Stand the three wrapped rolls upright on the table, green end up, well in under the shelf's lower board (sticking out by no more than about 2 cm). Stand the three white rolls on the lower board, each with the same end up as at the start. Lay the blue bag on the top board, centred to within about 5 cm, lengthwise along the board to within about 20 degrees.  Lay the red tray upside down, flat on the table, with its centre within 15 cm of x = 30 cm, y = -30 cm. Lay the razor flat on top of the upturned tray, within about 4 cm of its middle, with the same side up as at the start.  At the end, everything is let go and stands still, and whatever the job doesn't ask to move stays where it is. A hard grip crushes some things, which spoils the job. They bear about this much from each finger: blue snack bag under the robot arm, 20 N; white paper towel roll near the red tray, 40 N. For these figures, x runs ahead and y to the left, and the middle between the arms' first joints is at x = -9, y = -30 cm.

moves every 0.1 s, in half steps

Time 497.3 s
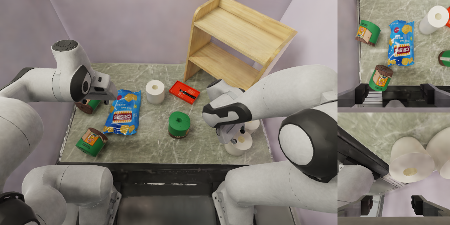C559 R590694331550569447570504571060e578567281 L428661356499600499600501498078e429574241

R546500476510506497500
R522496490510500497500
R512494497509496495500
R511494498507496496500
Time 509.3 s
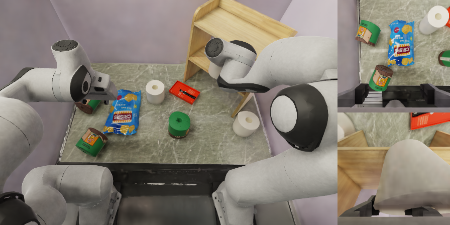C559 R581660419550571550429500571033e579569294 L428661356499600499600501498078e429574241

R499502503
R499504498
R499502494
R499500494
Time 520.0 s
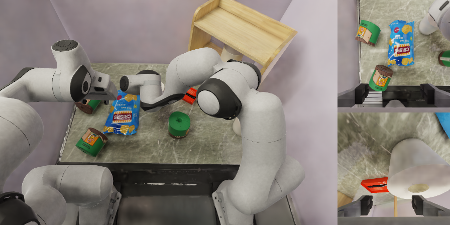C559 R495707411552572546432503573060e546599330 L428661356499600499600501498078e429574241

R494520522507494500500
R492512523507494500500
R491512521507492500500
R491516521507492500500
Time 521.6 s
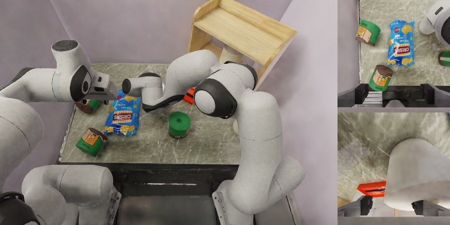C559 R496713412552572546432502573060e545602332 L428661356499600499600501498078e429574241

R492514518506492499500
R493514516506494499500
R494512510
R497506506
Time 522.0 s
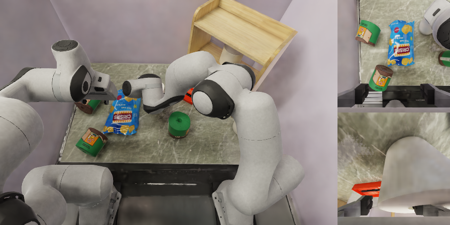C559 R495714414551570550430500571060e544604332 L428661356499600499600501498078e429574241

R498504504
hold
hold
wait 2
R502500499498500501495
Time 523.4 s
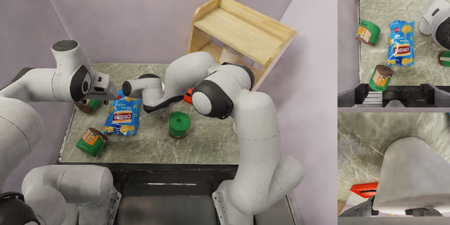C559 R495715415550570550430500571034e544604333 L428661356499600499600501498078e429574241

R502498496499500498495
R502498496499500498492
R502498496499500498495
R502498496500500500495
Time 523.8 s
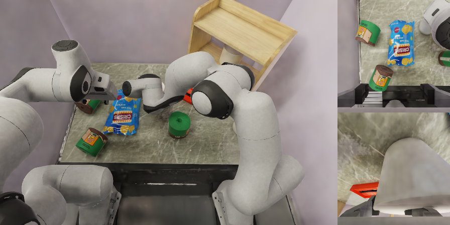C559 R495715415550570550430500571033e544604333 L428661356499600499600501498078e429574241

R502484496500500500506
R502468496
R502452496
R502438496
R502444496
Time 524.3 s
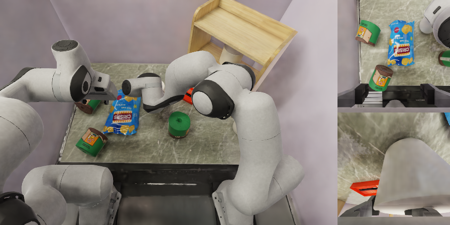C559 R494712415550570551429499571033e544603332 L428661356499600499600501498078e429574241

R505454493
R506468490
R506478487
R505482488
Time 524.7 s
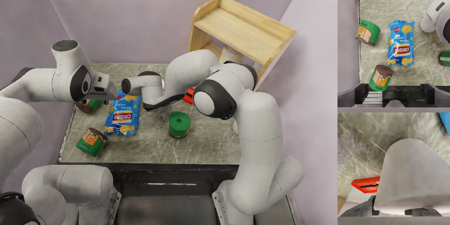C559 R494709416550569552429499570033e545602331 L428661356499600499600501498078e429574241

R505482488
R504482491
R503484494
R502490496
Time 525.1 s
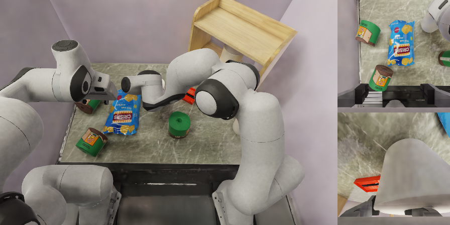C559 R495707415550570550429500571032e546600330 L428661356499600499600501498078e429574241

R501498497
hold
R500506500
R498504501
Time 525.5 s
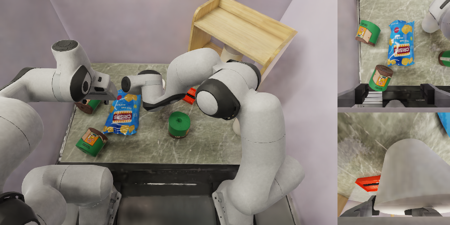C559 R495707414550570550430500571032e546599330 L428661356499600499600501498078e429574241

R498504504
R498502504
R498502504
R498502504
R498502504
R498502504
R521472500
R545442497
R570406494
R591378486
R602362476
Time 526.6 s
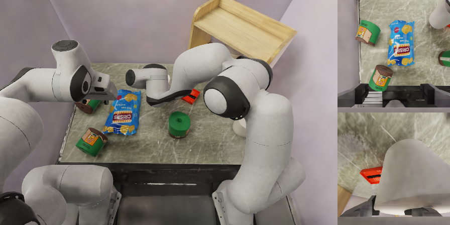C559 R503696416552570549431500572032e551592326 L428661356499600499600501498078e429574241

R605360469
R605364465
R604370463
R602374464
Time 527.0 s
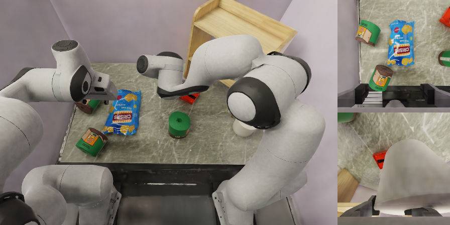C559 R518676414552570549431500572032e561579313 L428661356499600499600501498078e429574241

R600376465
R604384479
R609392492
R606420512
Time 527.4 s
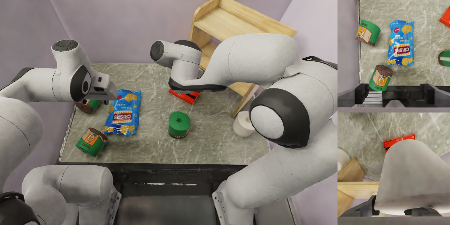C559 R533658414552570549431501572032e569572301 L428661356499600499600501498078e429574241

R602446529
R591478545
R580498555
R575510565
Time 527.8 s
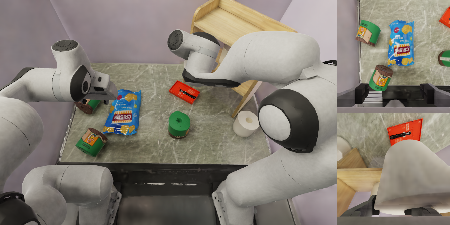C559 R548653419551571549431500572032e572570298 L428661356499600499600501498078e429574241

R571514575
R561516578
R553518580501494497500
R538518570502494496500
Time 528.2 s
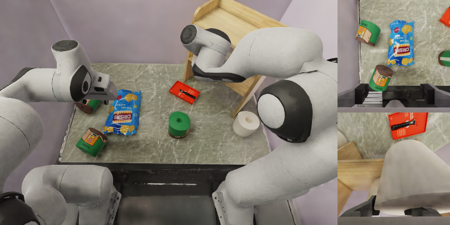C559 R559655427551572547432500573032e574572302 L428661356499600499600501498078e429574241

R525518559502494496500
R517518550504492495500
R513516543505492497500
R514516540505492497500
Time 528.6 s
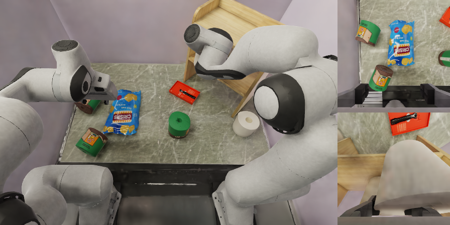C559 R562658431550573547431501573032e575573306 L428661356499600499600501498078e429574241

R516516539505494497500
R511512535504494495500
R506506531506494494500
R502502527507494496500
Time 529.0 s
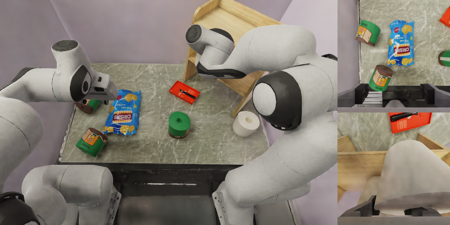C559 R563660433550573547431501573032e575574308 L428661356499600499600501498078e429574241

R500502523505494497500
R501502522505494497500
R501502522505494497500
R502502520505496497500
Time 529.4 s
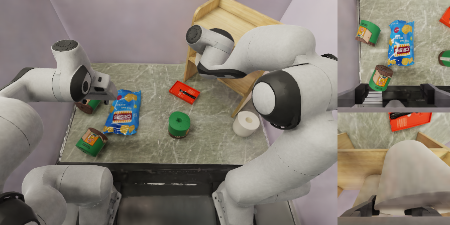C559 R564660435550571549430501571032e575574309 L428661356499600499600501498078e429574241

R501502513
R500502507
R497502502
R497502499
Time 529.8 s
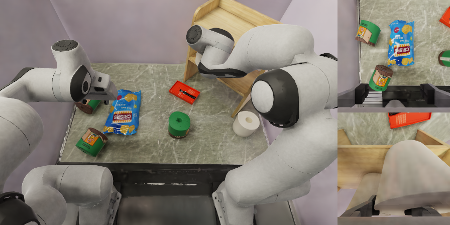C559 R564660436550571550429500570032e575575310 L428661356499600499600501498078e429574241

R496502498
R498500497
R498500497
hold
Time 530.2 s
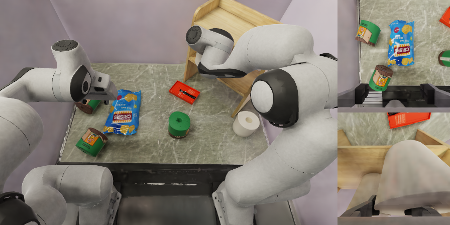C559 R564660436550570550429500571032e575575310 L428661356499600499600501498078e429574241

hold
hold
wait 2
R501500497500500500529
R501500497500500500529
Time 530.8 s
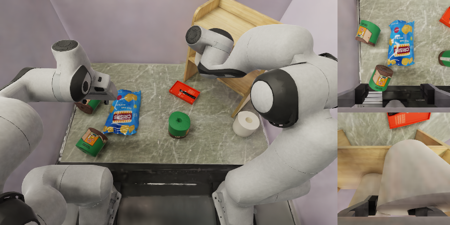C559 R563660436550570550429500571051e575575310 L428661356499600499600501498078e429574241

R501500497500500500519
hold
hold
hold
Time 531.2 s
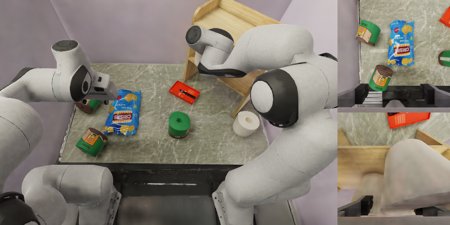C559 R563660437550570550429500571059e575575310 L428661356499600499600501498078e429574241

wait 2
R499482494
R496464493
R490448487
R486436480
R483444475
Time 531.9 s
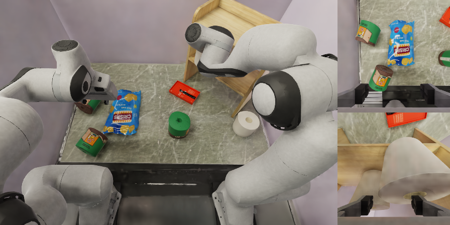C559 R562656436550569552429498570059e575574308 L428661356499600499600501498078e429574241

R482460469493502500500
R461478449493502500500
R440490428493502500500
R418512425502502492500
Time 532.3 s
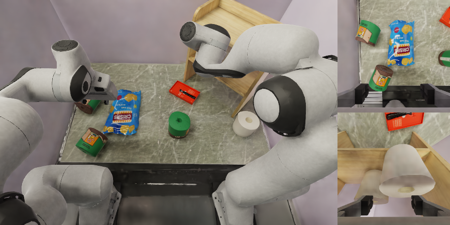C559 R556652432551568553429499570059e573573305 L428661356499600499600501498078e429574241

R403530429512504484500
R418560450517504481500
R437588474515502482500
R470612504509502488500
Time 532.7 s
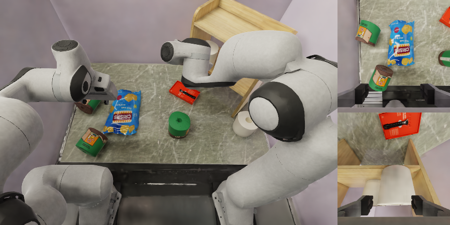C559 R542659424556559558429499570059e569573305 L428661356499600499600501498078e429574241

R493626525503502494500
R517600541
R531568554
R538528566
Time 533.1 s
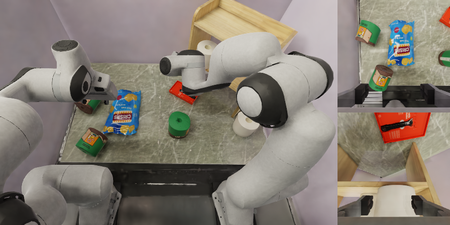C559 R544674427558557558429501570059e567578314 L428661356499600499600501498078e429574241

R541506571
R542498573
R541498571
R527502554
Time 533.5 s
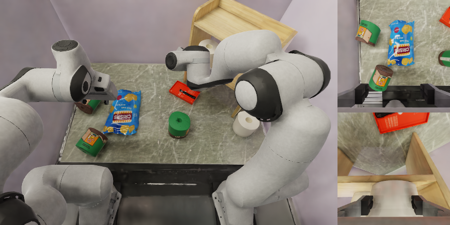C559 R550674435558556559430498571059e568580318 L428661356499600499600501498078e429574241

R516504539
R506504527
R502504520
R503504517
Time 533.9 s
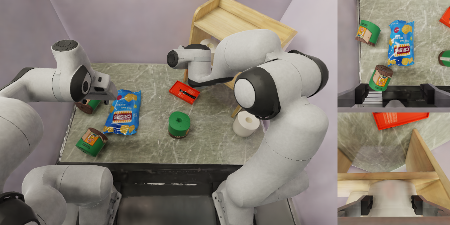C559 R551674437558556559430499571059e568581319 L428661356499600499600501498078e429574241

R503504517
R503502512
R502502508
hold
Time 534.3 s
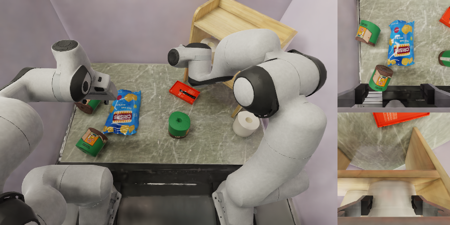C559 R552674439558557558429500571059e568582321 L428661356499600499600501498078e429574241

hold
R497502495
R497500495
R497500495
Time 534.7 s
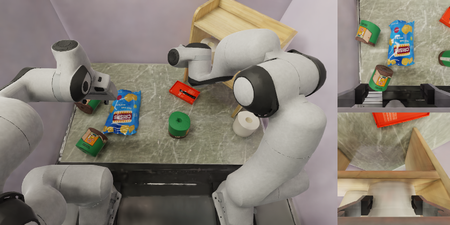C559 R551675439558557558429500570059e569582321 L428661356499600499600501498078e429574241

R500500496
R500500496
R502500496
R502500496
R502500496
R477490467
R451478438
